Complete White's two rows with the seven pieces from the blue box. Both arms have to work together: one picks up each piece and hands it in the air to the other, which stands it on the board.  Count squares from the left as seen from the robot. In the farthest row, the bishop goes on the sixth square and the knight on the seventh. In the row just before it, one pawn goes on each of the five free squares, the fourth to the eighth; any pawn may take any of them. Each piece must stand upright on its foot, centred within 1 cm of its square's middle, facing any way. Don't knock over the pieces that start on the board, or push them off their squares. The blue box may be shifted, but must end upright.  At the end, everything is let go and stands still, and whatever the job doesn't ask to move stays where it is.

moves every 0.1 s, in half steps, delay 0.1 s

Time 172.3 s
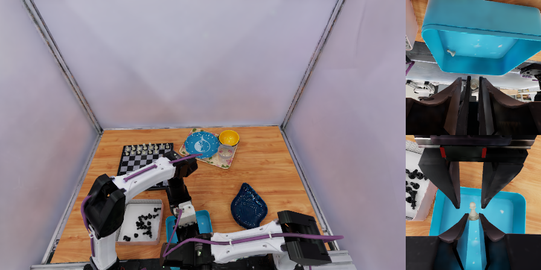C548 R485694310475551582596499530015 L482695314508594467596502529030

L505492497
L503494497
L502496498
hold
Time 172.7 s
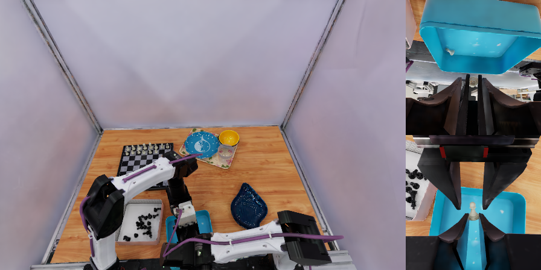C548 R485694310475551582596499530015 L483694313509594468595501530030

hold
hold
L500500500500502502475
L500500500500502502475
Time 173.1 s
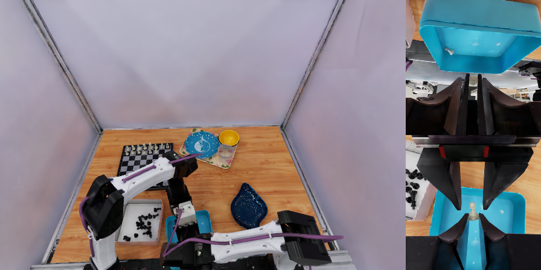C548 R485694310475551582596499530015 L483694313510594468595501530030

L500500500500502500483
hold
hold
hold
R500500500500500500514
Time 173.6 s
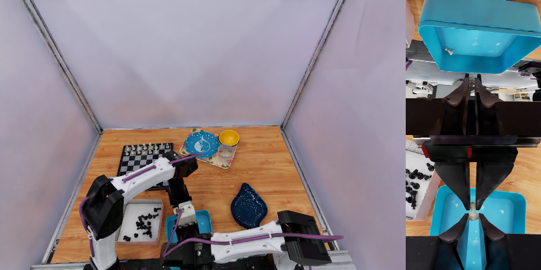C548 R484694310475552582596500530015 L483694313510594468595500530008

R500500500500500500510
R500500500500500500507
hold
hold
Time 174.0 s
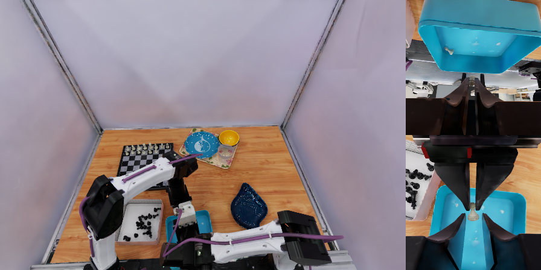C548 R484694310475552582596500530024 L483694313510594467595501530008

hold
hold
L493494505498502502500
L485486505497504505500
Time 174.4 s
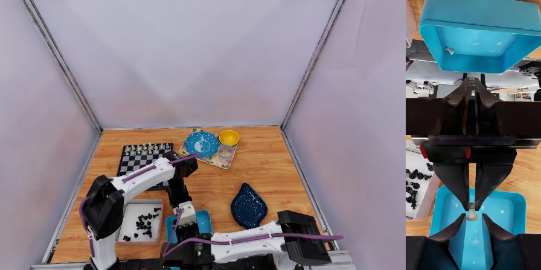C548 R484694310475552582596500530024 L483694313509594467596501529008

R502498492498498498500 L474470535499504504500
R502496484497496495500 L465462564501506504500
R491498457485476494500 L449472615511508507500
R485504433473458492500 L432488653519508508500
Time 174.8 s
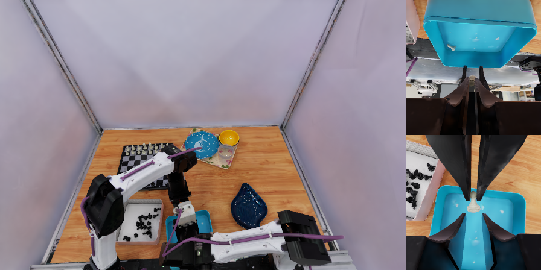C548 R484693309475552582595499530024 L482688318510594468596498527008

R483510424460436489500 L421504673534516512500
R483510424449420490500 L418512678544520512500
R490518434445412489500 L420510681560528514500
R495528441443410487500 L424506688571530514500
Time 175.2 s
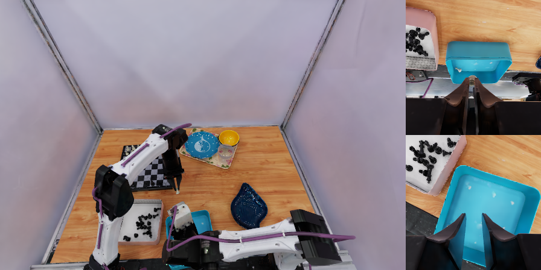C548 R482693302459566563585503552024 L473686344508599485597496522008

R495532441443408487500 L428504699579532514500
R495532433443406489500 L431504712586532511500
R493526431443406491500 L430504716588530512500
R491520432442408493500 L430500716586530511500
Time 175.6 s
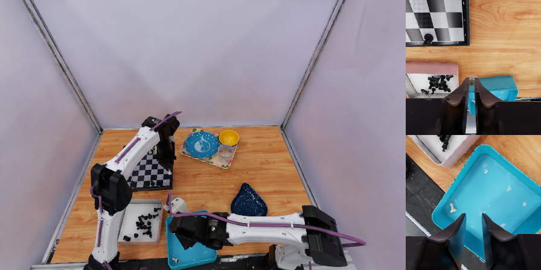C548 R482696299448581527563515576024 L463685368504599516600495506008

R483518439446416494500 L426500707577526512500
R480514444449426497500 L427494701573524511500
R485512447461444499500 L429504703564516508500
R491508451471460500500 L430522706554510508500
